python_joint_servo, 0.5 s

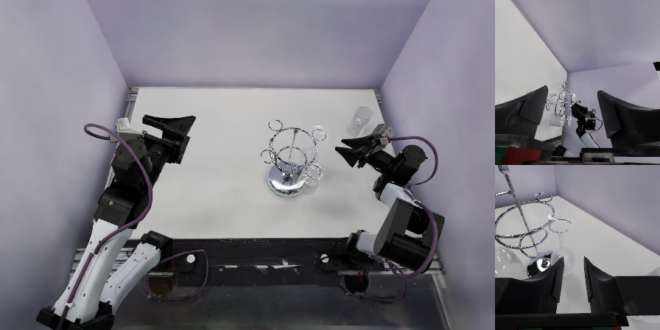R joints -26 70 25 50 -75 -1, 312 -271 219, 65 76 1, 76 -65 9, 34. L joints -21 35 52 -22 -6 -76, 245 198 375, 96 -25 -9, 2 -28 96, 86. Camera -203 58 957, 51 -3 -86, -1 -100 3
right.servo_j([-0.454, 1.227, 0.436, 0.874, -1.315, -0.015])
right.gripper.move(0.034)
left.servo_j([-0.370, 0.607, 0.899, -0.377, -0.109, -1.322])
left.gripper.move(0.086)

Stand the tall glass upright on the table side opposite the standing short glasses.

right.servo_j([-0.439, 1.256, 0.416, 0.843, -1.332, -0.008])
